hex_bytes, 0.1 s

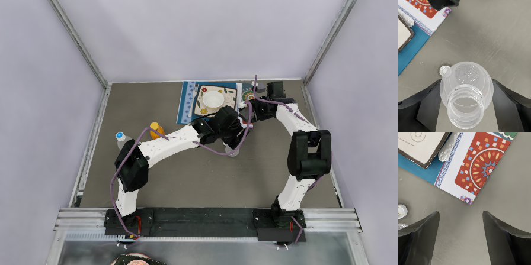R 225 865 576, -32 79 52, 92 13 37, 60. L 116 806 445, 61 67 42, 56 0 -83, 65. Camera 964, -4 87 50, 100 4 0

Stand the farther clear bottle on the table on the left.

7F87DB8058047F17F54C68827E87508237FB7D84F9
